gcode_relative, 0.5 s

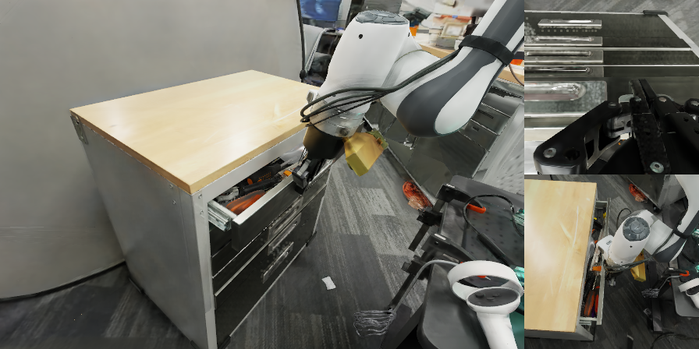R 486 202 -85, 21 0 -98, -4 100 -1, 0. Camera 287 624 260, 49 -66 -57, -78 -63 7

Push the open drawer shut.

G91 G1 X31.9 Y1.0 Z0.7 A-0.1 B-0.9 C-0.1 S0.1
